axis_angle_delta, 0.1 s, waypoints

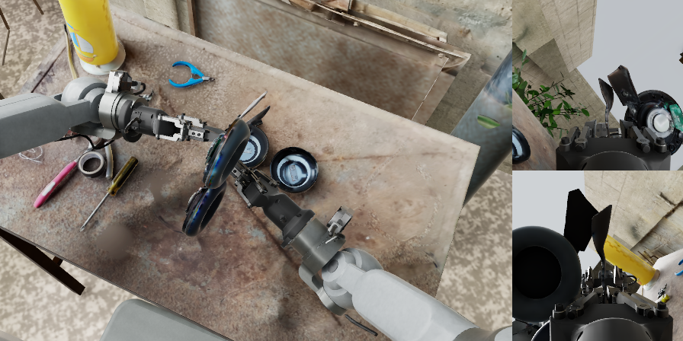R 470 2 173, 36 92 15, 60 -10 -80, 8. L 491 2 192, 2 -98 20, -60 15 78, 38. Camera 102 -208 960, 41 16 -90, 36 -93 0

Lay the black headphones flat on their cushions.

right position: 0.1 0.0 0.0; rotation: -0.76 -0.61 0.21 0.2; gripper: 0.0
left position: 0.0 0.0 0.1; rotation: -0.57 -0.57 0.59 0.1; gripper: 0.0
